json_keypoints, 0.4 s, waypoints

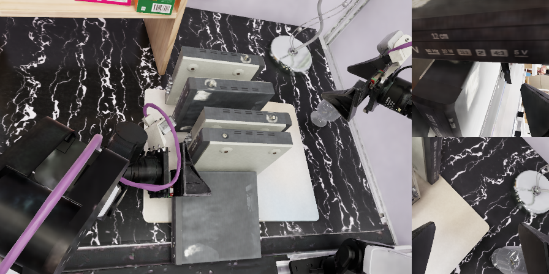R 359 -293 249, 78 48 -40, 60 -74 29, 87. L 197 3 60, 6 -95 -30, -25 -31 92, 86. Camera 5 202 697, 42 -33 -85, -14 -94 29
{"right": {"points": [264.9, -351.0, 296.8, 326.5, -253.7, 233.7, 391.0, -333.2, 264.7]}, "left": {"points": [190.7, 117.3, 96.9, 184.0, -13.2, 109.1, 210.7, 19.5, 11.7]}}

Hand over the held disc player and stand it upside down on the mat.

{"right": {"points": [264.9, -351.1, 296.9, 326.4, -253.6, 233.6, 391.1, -333.3, 264.6]}, "left": {"points": [190.6, 117.3, 100.6, 181.1, -11.3, 114.0, 207.0, 14.8, 22.9]}}
